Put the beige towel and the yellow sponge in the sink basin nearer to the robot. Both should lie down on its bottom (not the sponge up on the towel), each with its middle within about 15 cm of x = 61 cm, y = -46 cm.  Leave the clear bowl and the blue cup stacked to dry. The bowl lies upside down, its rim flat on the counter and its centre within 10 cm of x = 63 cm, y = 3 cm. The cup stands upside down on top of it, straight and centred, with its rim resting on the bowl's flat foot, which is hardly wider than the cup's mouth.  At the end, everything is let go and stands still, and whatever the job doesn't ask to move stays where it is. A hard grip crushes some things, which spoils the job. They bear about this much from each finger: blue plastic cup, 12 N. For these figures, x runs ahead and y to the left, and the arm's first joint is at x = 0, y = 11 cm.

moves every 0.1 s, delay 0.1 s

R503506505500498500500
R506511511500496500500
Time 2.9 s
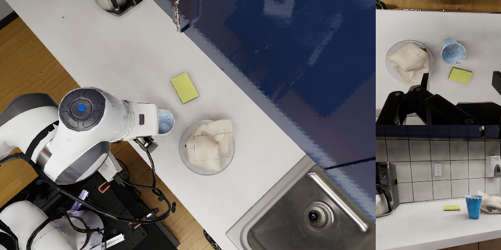C577 R470699293508599512429497570087e385633196

R512522522500492500500
R518531532500487500500
R524543543500480500500
R528551551500474501500
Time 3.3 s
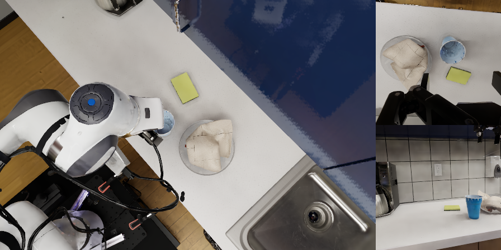C577 R474706299508599513422498563087e391630201

R532556557500468501500
R534557561501465502500
R536556564501462502500
R538555565502461501500
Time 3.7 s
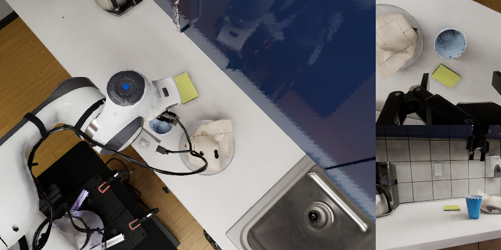C577 R481723314503599514406498534087e405626216

R539555566503460501500
R540556566503460500500
R539558565504461499500
R538560565504462499500
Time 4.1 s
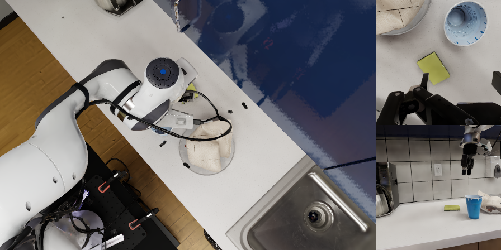C577 R489740330496599515400497494087e421629236

R532562559505466499500
R528563555505470499500
R520562548505476499500
R516559541504481499500
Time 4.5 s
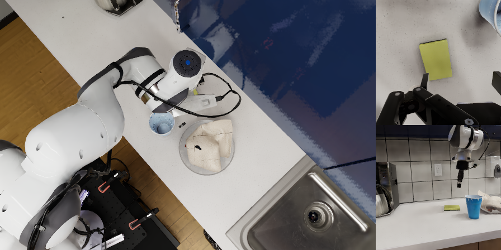C577 R496760344491598516407497463087e433637254

R511551532504488499500
R509544526504493499500
R507531520503497500500
R506521516503498500500
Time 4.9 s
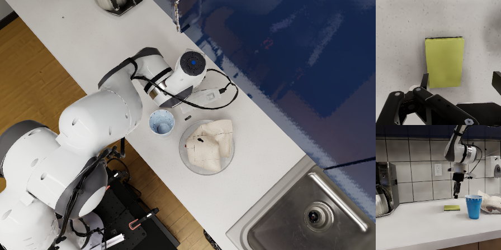C577 R496776350490598515411498455087e440645263

R506510513503499500500
R506502511504499500500
R506498509504499500500
R505496508503499499500
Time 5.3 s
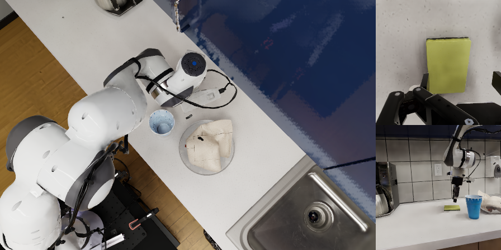C577 R497779351489598516411498454087e442648266

R505497507503500499500
R504497507
R503498506
R502499503
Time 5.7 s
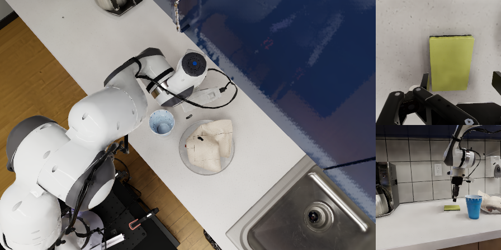C577 R497778352490598517411499454087e442648266

R502500502
hold
hold
hold
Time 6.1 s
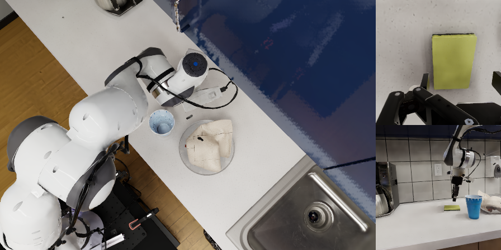C577 R498778353490598518411500454087e443648266

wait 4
R500506501
R500511503
R499521505
R499528507
R499530508
R500530508
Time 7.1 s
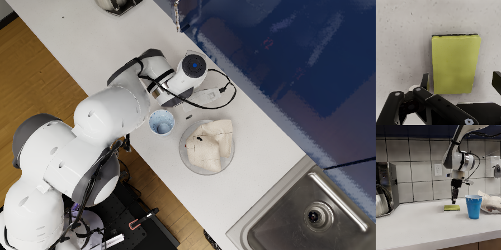C577 R497785354490598518411500454087e444651268

R501524507
R501518506
R501509504
R501503503
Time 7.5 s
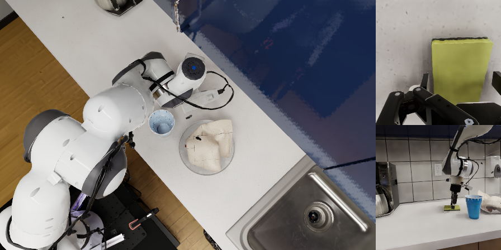C577 R497792356490598518411499455087e446655271

hold
hold
R500499500500500500460
R500500500500500500460
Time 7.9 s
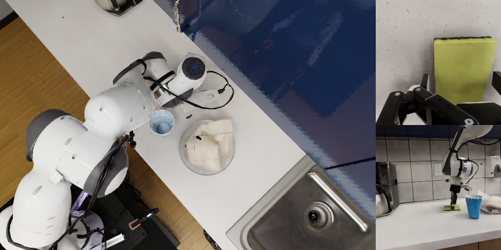C577 R497792356490598518411500455084e446656272

R499500499500500500460
R499500499500500500460
R500500499500500500460
R499500499500500500460
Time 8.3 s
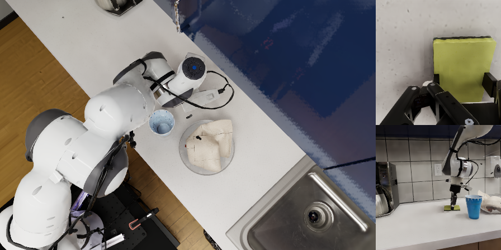C577 R497792356490598518411500455060e446656272

R499500499500500500460
R499500499500500500460
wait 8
R500491499
R500482499
R500464499
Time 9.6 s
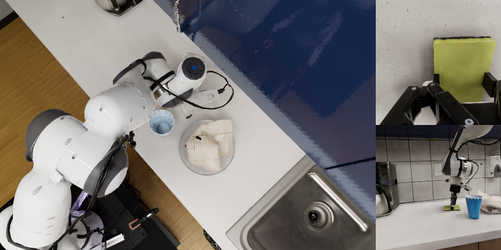C577 R497791356491598518411500455060e446655271

R499447499
R498428496498502501490
R497415492497504502490
R504411477494511502490
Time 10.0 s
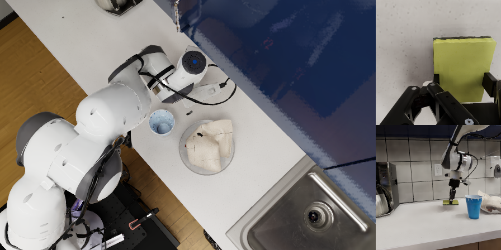C577 R498776359490597521411501455060e443649267

R512413464492518503490
R525436444490524503490
R534457429490528503490
R540480419489532503490
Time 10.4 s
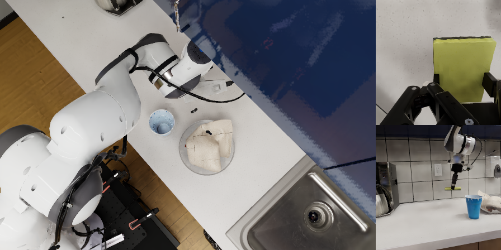C577 R505754350492598520404497472060e438641258

R542494415488535503490
R542499416488538503490
R541499418489540503490
R540497420489542502490
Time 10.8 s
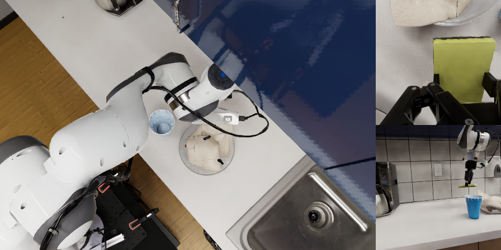C577 R521754327495599514401494508060e439638251

R540495421489543502490
R540493421489545501490
R540493422490546501490
R540494422490547500490
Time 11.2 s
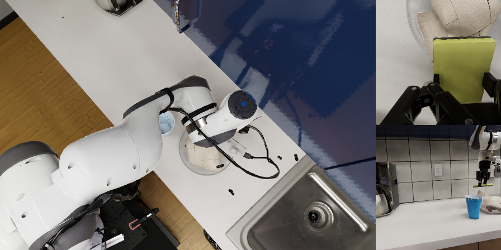C577 R535755304499600508413495550060e441637247

R541494422491548499490
R542496422491549499490
R544497423491549498490
R547499424491549497490
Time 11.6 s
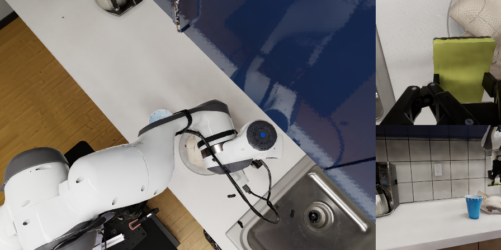C577 R548754281503600503446499584060e444637244

R550499425491549496490
R553499426492549495490
R555499427492548494490
R556499427492547493490
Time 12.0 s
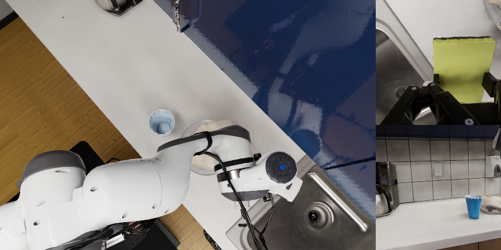C577 R561754259506600497491504600060e449640244

R557500428493546493490
R558500429494544492490
R559500429495543492490
R559500429496540492490
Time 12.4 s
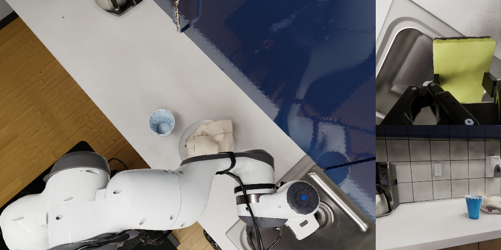C577 R575755236510599490534506594060e457646243

R560500429496539492490
R559507431497536493490
R557514432497534493490
R552530439497530494490
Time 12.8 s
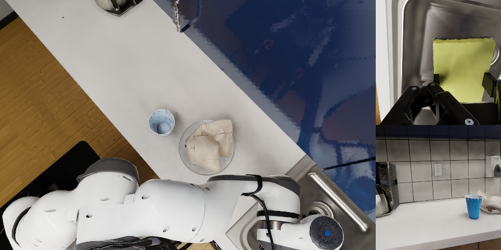C577 R590756214515598485565501576060e468656241

R548544445497527495490
R541560459497519497490
R537572471497512498490
R532580484497506499490
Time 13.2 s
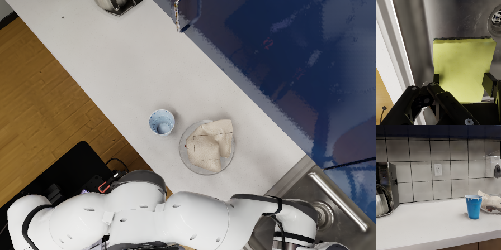C577 R599772198515597481580500560060e479671237

R527584491498504499490
R524582495498503499490
R523580496498502498490
R522571497
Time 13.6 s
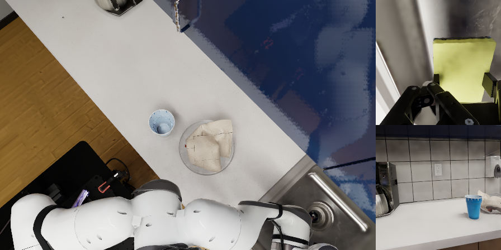C577 R602798194513597480581501559060e487689233

R521564498
R519552500
R518543502
R516531504
